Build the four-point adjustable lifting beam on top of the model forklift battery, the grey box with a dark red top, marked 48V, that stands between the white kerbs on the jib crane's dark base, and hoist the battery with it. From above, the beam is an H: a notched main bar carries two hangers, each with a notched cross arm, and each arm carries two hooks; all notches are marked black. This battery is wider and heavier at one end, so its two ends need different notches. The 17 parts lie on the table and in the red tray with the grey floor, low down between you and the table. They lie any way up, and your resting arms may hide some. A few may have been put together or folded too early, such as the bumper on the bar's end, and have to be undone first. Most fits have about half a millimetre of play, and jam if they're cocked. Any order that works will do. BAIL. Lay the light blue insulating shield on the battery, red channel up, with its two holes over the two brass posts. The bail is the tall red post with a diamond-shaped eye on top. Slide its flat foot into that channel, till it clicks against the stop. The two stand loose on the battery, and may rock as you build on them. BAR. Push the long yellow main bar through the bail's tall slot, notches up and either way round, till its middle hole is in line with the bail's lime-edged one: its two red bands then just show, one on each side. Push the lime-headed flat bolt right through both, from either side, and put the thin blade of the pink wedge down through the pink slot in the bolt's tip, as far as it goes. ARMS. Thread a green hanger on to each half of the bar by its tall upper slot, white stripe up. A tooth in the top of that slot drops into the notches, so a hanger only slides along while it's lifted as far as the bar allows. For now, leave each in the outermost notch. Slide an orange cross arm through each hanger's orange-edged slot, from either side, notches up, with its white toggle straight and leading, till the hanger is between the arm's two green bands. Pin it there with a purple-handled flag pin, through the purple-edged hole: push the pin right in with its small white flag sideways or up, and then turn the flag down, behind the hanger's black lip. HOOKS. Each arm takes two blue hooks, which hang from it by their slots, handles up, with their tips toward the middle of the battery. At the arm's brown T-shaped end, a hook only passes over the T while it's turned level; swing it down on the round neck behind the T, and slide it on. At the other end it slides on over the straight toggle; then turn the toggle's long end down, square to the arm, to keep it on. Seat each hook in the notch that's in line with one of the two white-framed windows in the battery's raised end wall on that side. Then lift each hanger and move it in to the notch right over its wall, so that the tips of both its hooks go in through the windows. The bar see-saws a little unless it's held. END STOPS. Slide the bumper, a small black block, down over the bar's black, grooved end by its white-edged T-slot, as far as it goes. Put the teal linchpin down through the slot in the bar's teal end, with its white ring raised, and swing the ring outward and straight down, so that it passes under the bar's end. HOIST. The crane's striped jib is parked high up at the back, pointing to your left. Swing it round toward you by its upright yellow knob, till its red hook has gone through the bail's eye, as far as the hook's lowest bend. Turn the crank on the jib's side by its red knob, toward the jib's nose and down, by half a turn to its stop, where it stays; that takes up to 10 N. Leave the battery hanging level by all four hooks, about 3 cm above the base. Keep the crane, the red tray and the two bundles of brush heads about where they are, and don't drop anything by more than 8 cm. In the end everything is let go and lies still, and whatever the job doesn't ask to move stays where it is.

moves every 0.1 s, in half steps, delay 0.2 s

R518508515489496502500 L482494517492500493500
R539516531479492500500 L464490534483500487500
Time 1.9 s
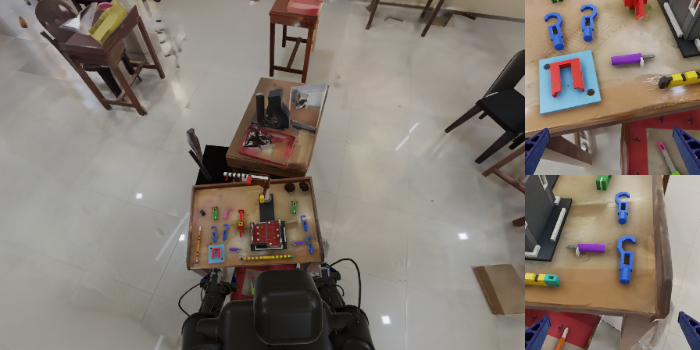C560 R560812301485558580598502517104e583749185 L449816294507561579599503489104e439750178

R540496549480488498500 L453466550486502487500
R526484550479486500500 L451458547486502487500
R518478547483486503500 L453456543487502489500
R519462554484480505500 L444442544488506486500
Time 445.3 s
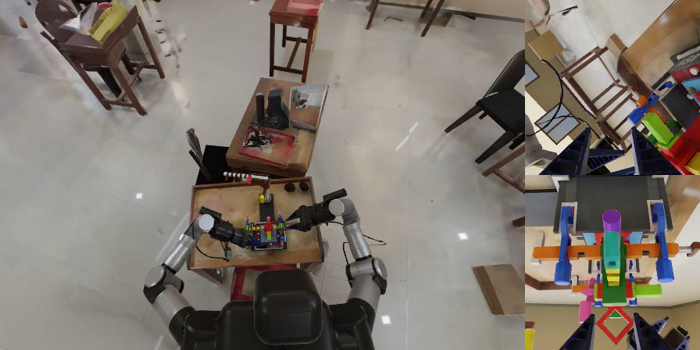C560 R525791344429571498504501400032e595749285 L495789320581554479469571563035e408743274

L471498521527520519500
L470496524527520519500
L468494525528522521500
L468492525528522521500
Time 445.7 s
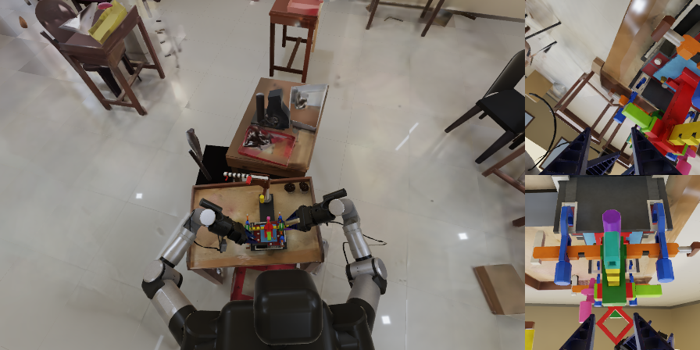C560 R525791344429571498504501400032e595749285 L489789324570569480472552581035e409737278

L469490527526522522500
L469488527525520523500
L469486530525520523500
L470486529525520523500
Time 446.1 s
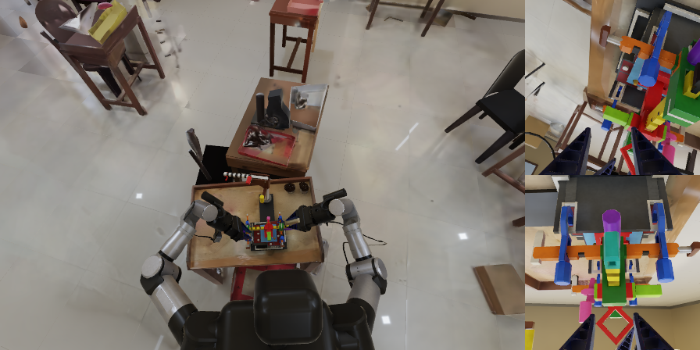C560 R525791344429571498504501400032e595749285 L482788330555582486479531593035e409731282

L482490517515512514500
L487492514512512514500
L484496516512512516500
L488490519512512514500
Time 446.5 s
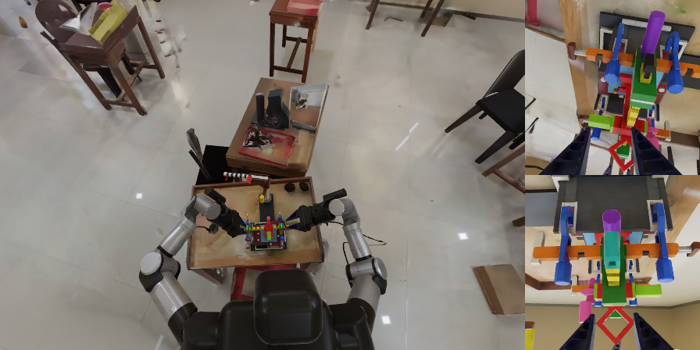C560 R525791344429571498504501400032e595749285 L477785335543590493486515598035e410726285

L493496511508508509500
L499502510507506508500
L503506510507506508500
L505506509507506508500
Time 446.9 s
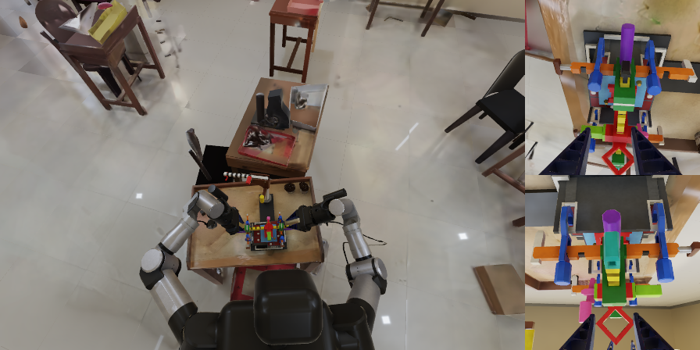C560 R525791344429571498504501400032e595749285 L474784338534594497491506599035e411723287

L503504510507506508500
L503504510504506507500
L503504510504506507500
L501504506503502505500
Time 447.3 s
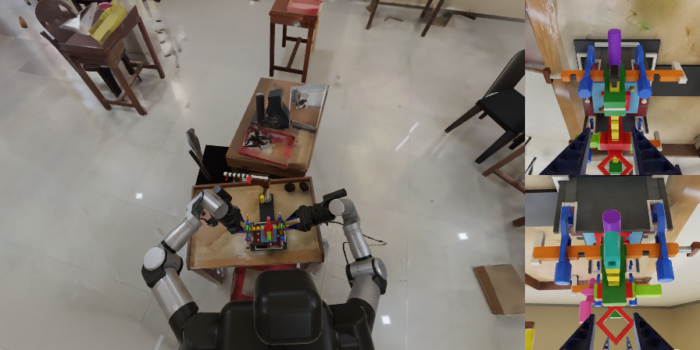C560 R525791344429571498504501400032e595749285 L474785340529596500495502600035e413722288

hold
hold
hold
hold
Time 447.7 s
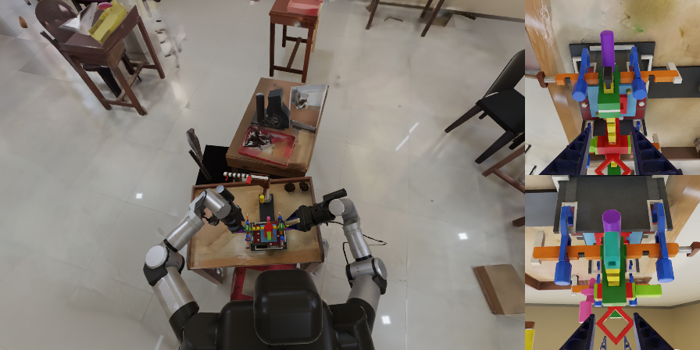C560 R525791344429571498504501400032e595749285 L474786341526597501496500600035e414722289

L506520499
L510534497501496502500
L508534493
L507528496
L506526499
L503524498
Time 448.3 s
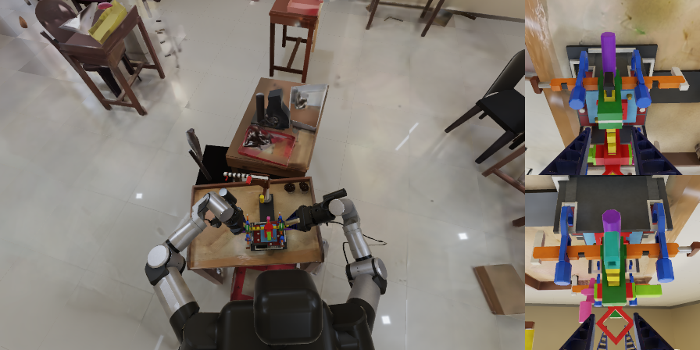C560 R525791344429571498504501400032e595749285 L476791341525597502495499600035e415724289

L502518499498498501500
L502516499
L502514499
L500514500
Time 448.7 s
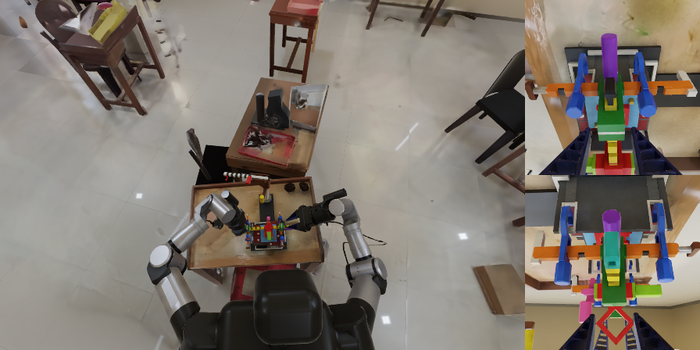C560 R525791344429571498504501400032e595749285 L477795341525597502495499600035e416726289

L500514500
L500514500
L500510500
L500506500500498500465
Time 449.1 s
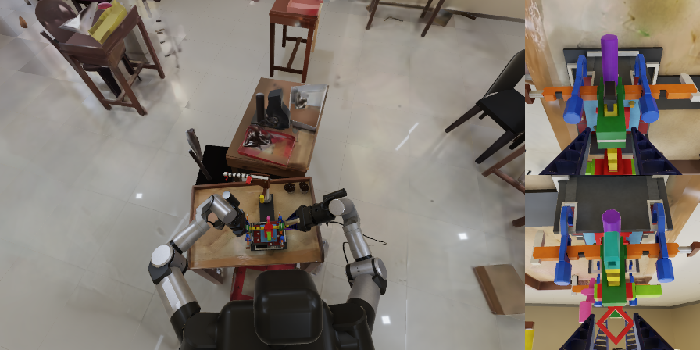C560 R525791344429571498504501400032e595749285 L478797341525597502495500600035e416727289

L498504501500498500465
L499504498500500500478
L499502498500500500479
L499502498500500500479
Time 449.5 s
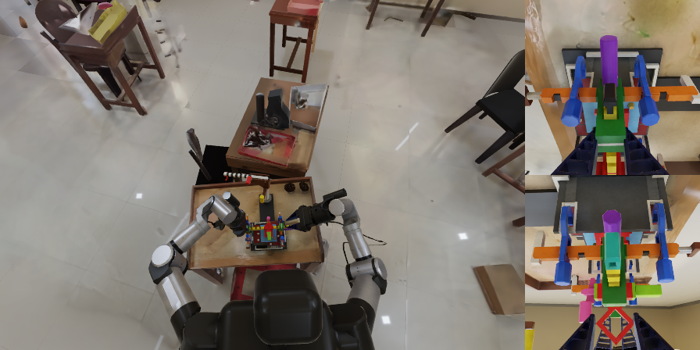C560 R525791344429571498504501400032e595749285 L478798341525597502494499600022e417727289

L497502499500500500479
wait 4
L501494502499500503490
L501486502500502504490
L500482504501502506490
L501482506501502506490
L503488505
L502494503
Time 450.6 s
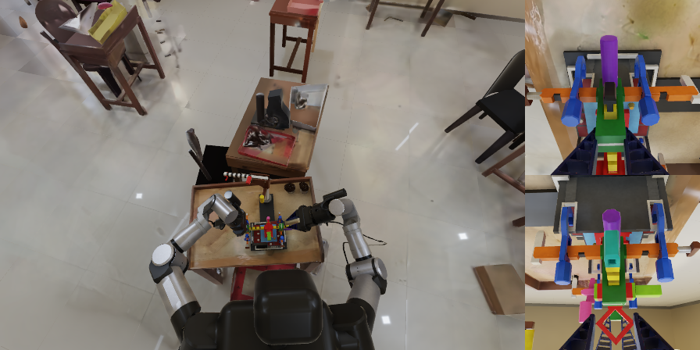C560 R525791344429571498504501400032e595749285 L478796341522598502495499600022e417726290

hold
L499496503
L499496503
L499496503
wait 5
L500496500499500503490
L500498500
hold
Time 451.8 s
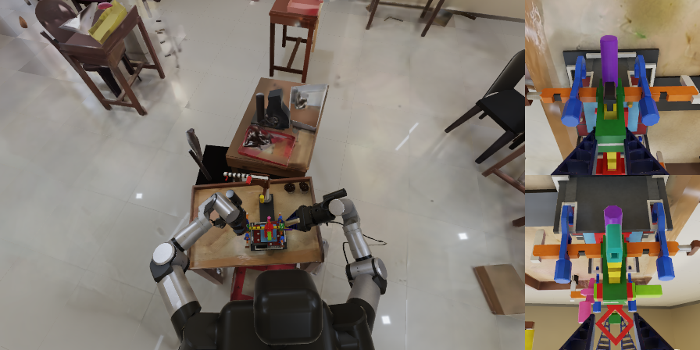C560 R525791344429571498504501400032e595749285 L478795342520598502495499600022e418725291

hold
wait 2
L506502499
L511502498
L512500500
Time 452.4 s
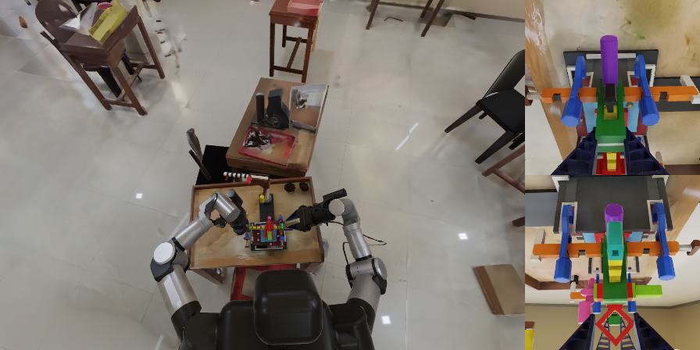C560 R525791344429571498504501400032e595749285 L478795342520598502495499600022e419725291

L511500503
L511500503
L513500502
L510498501
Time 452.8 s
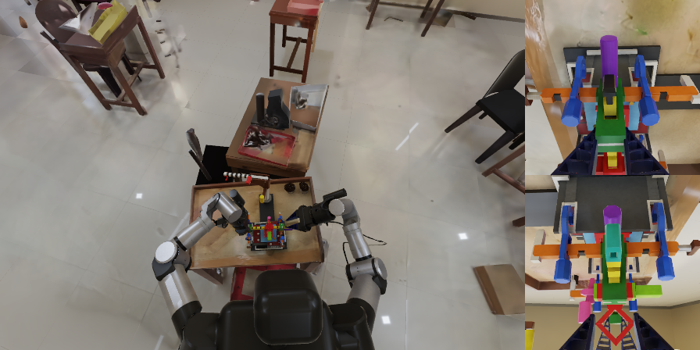C560 R525791344429571498504501400032e595749285 L480795341519598501496499600022e420725292

L508498502
L510498501
L513500502
L508500502
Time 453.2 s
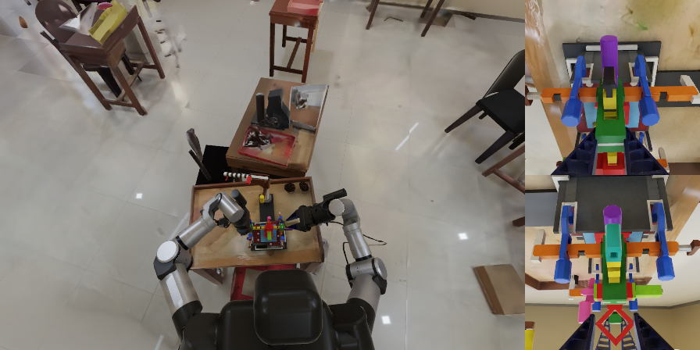C560 R525791344429571498504501400032e595749285 L482795341519598501496499600022e421725293

L504498502
hold
hold
hold
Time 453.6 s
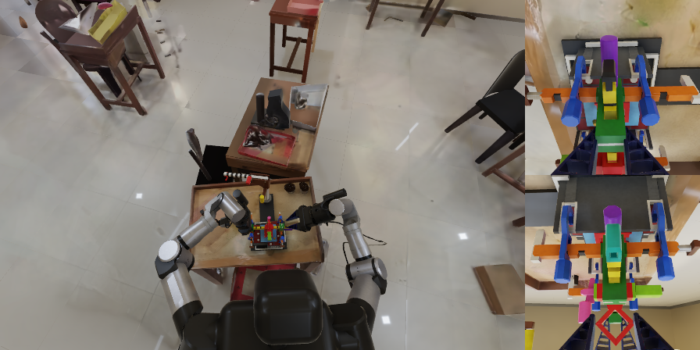C560 R525791344429571498504501400032e595749285 L483795342519598502496499600022e422725293

hold
L500504500501500497490
L500508500500500493490
L497510499500500493490
L499510498
L499510498
L501510497
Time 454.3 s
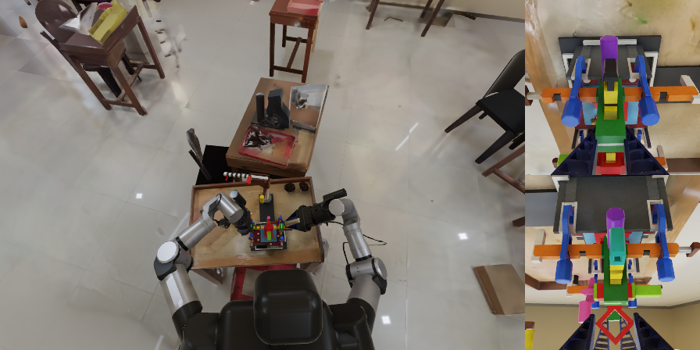C560 R525791344429571498504501400032e595749285 L483796342523597502495499600022e421726292

L501508497
L501504497
hold
hold
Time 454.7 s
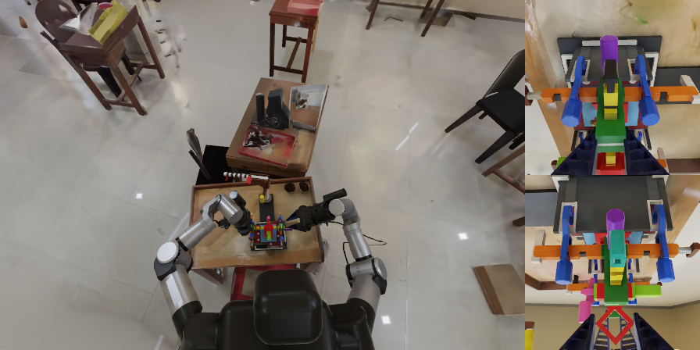C560 R525791344429571498504501400032e595749285 L483797342523597502495499600022e421727292

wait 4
L500502500500500500514
L500500500500500500512
L500500500500500500510
hold
hold
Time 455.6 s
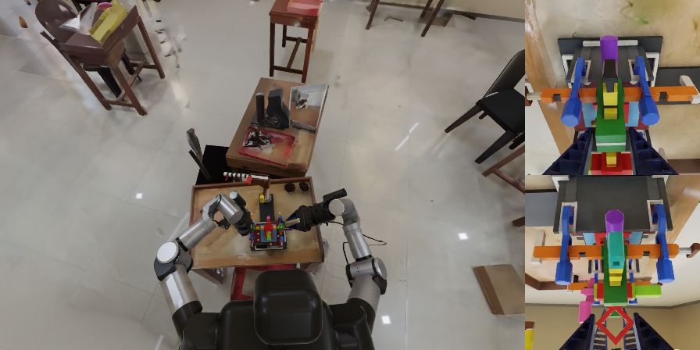C560 R525791344429571498504501400032e595749285 L483798342523597502495499600032e421727292

hold
L496488500
L493474500
L489454502
L488442503
L492462502
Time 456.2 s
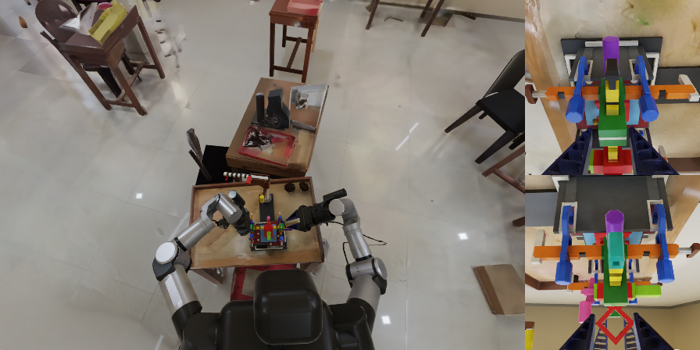C560 R525791344429571498504501400032e595749285 L482795341523597502496499600032e420726292

L498486501
hold
hold
hold
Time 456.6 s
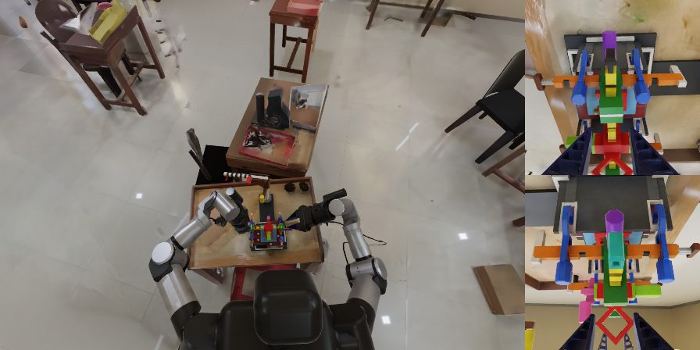C560 R525791344429571498504501400032e595749285 L481789342523597502496499600032e418723292

L474502511504506507515
L449504520506514515515
L436510530510518522509
L439514530512522525500
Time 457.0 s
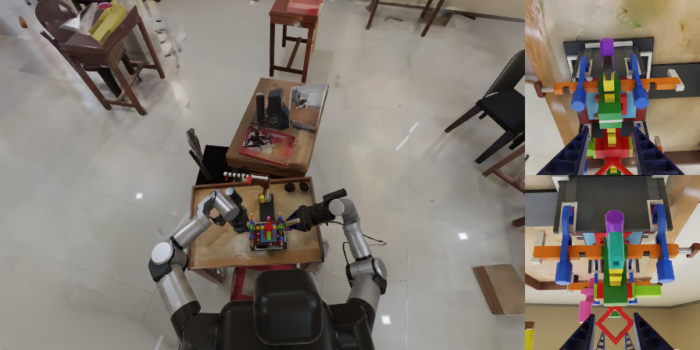C560 R525791344429571498504501400032e595749285 L478789343520598503500497600042e418722292

L443520528513524527500
L445522529513524527500
L446526526513524527500
L446526526513522527500
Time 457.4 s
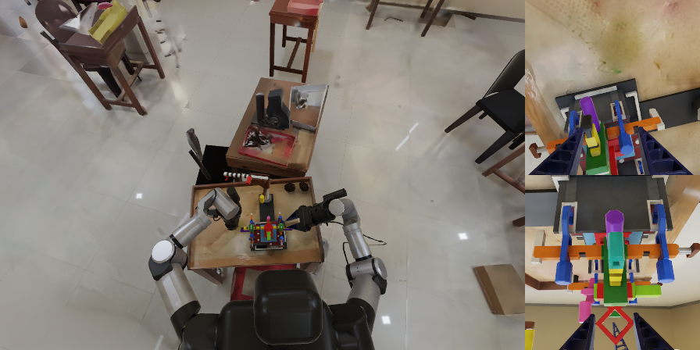C560 R525791344429571498504501400032e595749285 L465793348503599510518490598047e419720292

L447530524513524527500
L445532525512526525500
L443534521512524525500
L439538519512522525500
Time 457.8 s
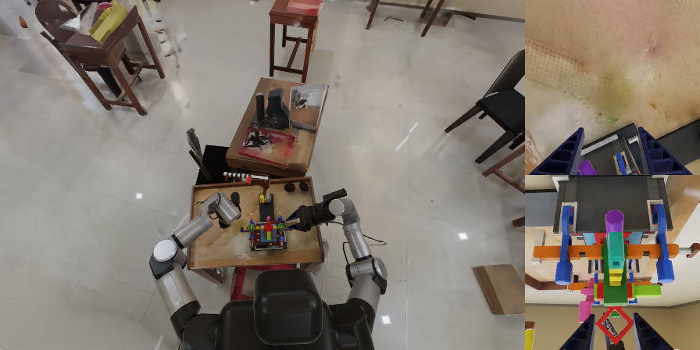C560 R525791344429571498504501400032e595749285 L454798354486597521537486592047e418720292

L464526509506516515500
L462524510506514515500
L449528520512520521500
L458530508507514517500
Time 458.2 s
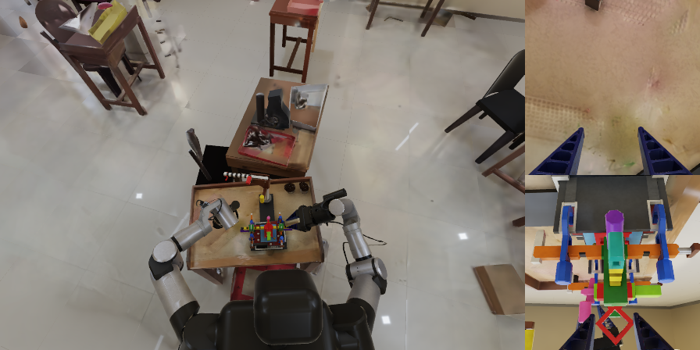C560 R525791344429571498504501400032e595749285 L443804358476592531552486584047e416722291

L458530508506514515500
L449530520509520520500
L452530509506514518500
L453528511506514515500
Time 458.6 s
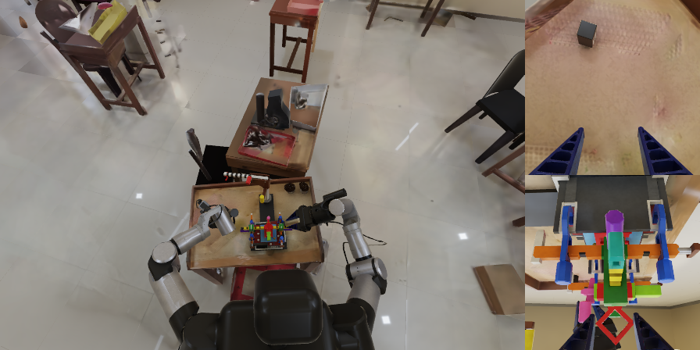C560 R525791344429571498504501400032e595749285 L434809362468586541564487576047e414724289

L448528518510516517500
L450530510507512517500
L464524509505510513500
L468518512504510511500
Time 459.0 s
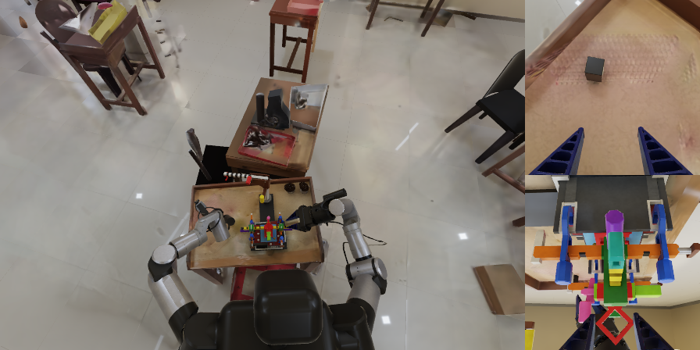C560 R525791344429571498504501400032e595749285 L424815365463579550573492568047e413726287

L470516508503508510500
L476512507502506508500
L486508504502504503500
L490506506502504503500
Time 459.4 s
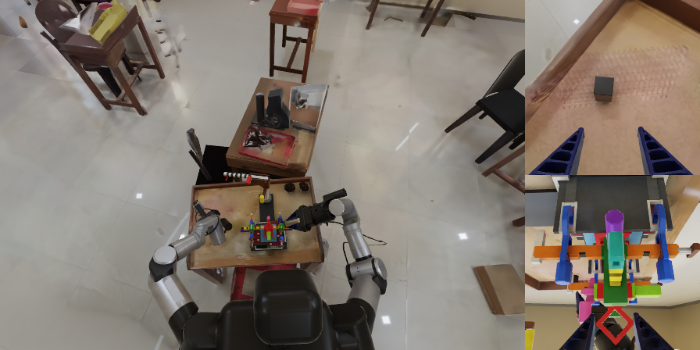C560 R525791344429571498504501400032e595749285 L418818367461574555578495563047e412728286

L488506507503504505500
L488506507501504506500
L489506504501504506500
L490504506503504505500
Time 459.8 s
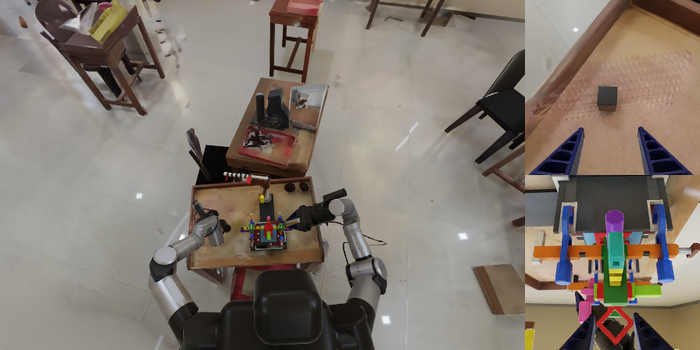C560 R525791344429571498504501400032e595749285 L416819368460572557580497560047e412729285

L491508505502504503500
L491506505
L495502503
hold
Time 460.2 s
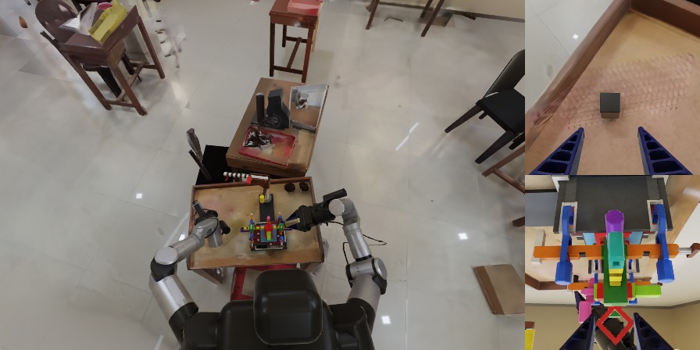C560 R525791344429571498504501400032e595749285 L414820369460570559582498558047e412730285

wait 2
L491516512499502503500
L486530520499504503500
L484526516
L485520513
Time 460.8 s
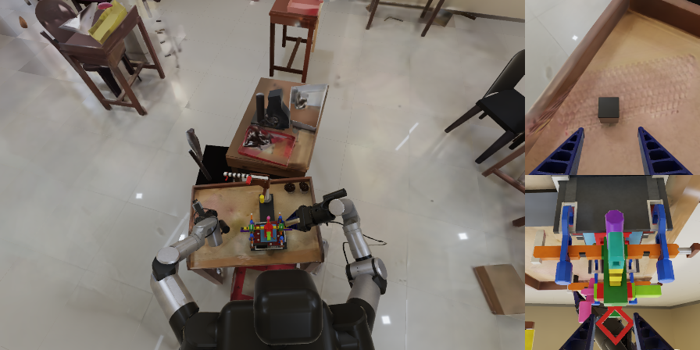C560 R525791344429571498504501400032e595749285 L414822371460570560583499556047e413731286

L489518513498500501500
L489518509
L489514509
L492512507
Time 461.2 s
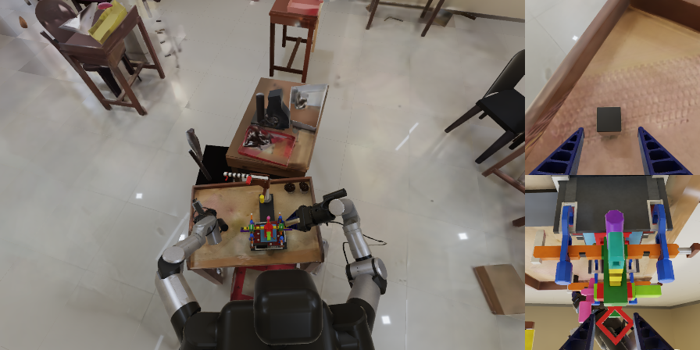C560 R525791344429571498504501400032e595749285 L411827374460570559583500556047e417735287

L493510504
L494510506
L494510506
L494510506
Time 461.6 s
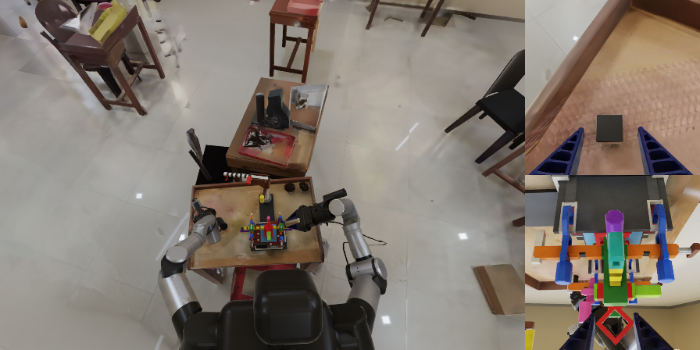C560 R525791344429571498504501400032e595749285 L410829375460570559583500556047e419736287

L495508503
L497504499500500500460
L499502498500502500460
L500500500500502500467
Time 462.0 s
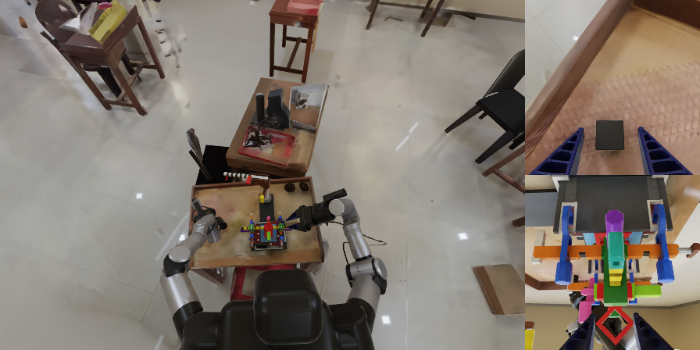C560 R525791344429571498504501400032e595749285 L409830376460570559583500556040e420738288

L500500500500500500480
L502500499500500500480
L502500499500500500480
hold
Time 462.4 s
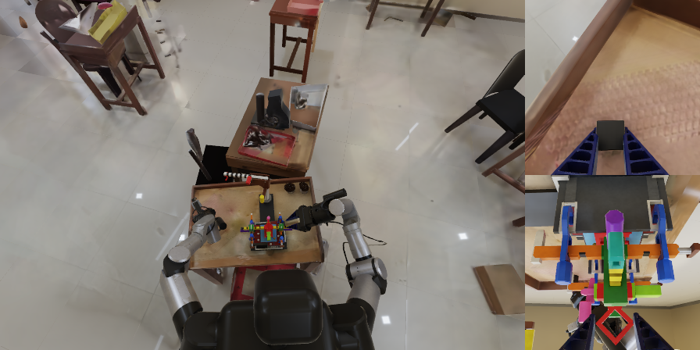C560 R525791344429571498504501400032e595749285 L409830376460570559583500555021e420737287

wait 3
L500486500
L500472500
L500450504
L502438503
L503458505
L503486505
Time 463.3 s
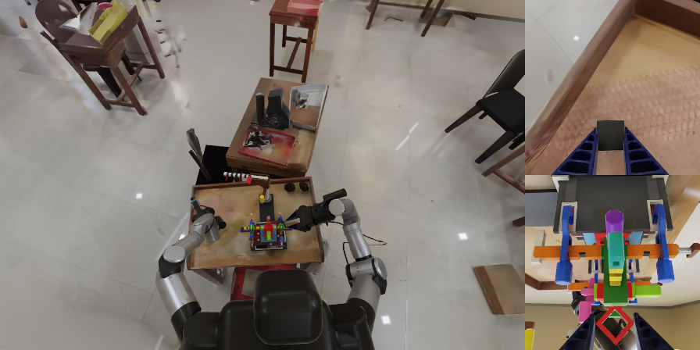C560 R525791344429571498504501400032e595749285 L409824376460570559583501556021e417733287

hold
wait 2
L520494486500504500490
L540490473500508500490
L555484464499514498490
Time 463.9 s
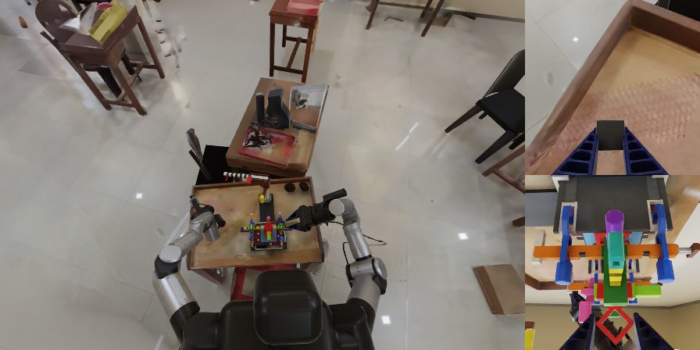C560 R525791344429571498504501400032e595749285 L410820376460570560583500555021e414730287

L558476460501516497490
L551474464502514499490
L563464461500518500490
L576448456502524499490
